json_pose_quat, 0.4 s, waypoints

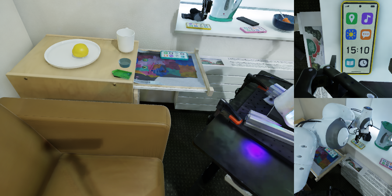R 634 -398 104, -1 1 -100, 64 -77 -2, 89. Camera 99 624 490, 47 -51 -72, -69 -72 6
{"arm": {"position": [0.634, -0.398, 0.104], "rotation": [0.008, -0.940, -0.342, 0.002], "gripper": 0.089}}

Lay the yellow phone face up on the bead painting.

{"arm": {"position": [0.639, -0.387, 0.050], "rotation": [0.013, -0.940, -0.342, 0.002]}}
